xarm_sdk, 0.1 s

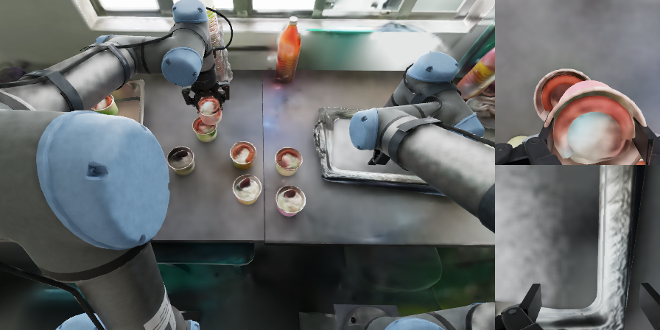R 489 -362 107, 0 0 -100, -100 9 0, 87. L 636 133 131, -1 -1 -100, 17 -99 0, 69. Camera 76 -3 748, 49 1 -87, 1 -100 -1
right.set_servo_cartesian([489.1, -362.4, 106.5, -179.9, 0.0, -95.0])
right.set_gripper_position(845)
left.set_servo_cartesian([636.0, 133.1, 130.7, 179.8, 0.5, 9.5])
left.set_gripper_position(673)

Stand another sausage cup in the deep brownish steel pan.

right.set_servo_cartesian([469.0, -284.3, 106.3, -179.8, -0.1, -95.0])
right.set_gripper_position(850)
left.set_servo_cartesian([638.4, 218.3, 130.9, 179.8, 0.5, 9.5])
left.set_gripper_position(672)
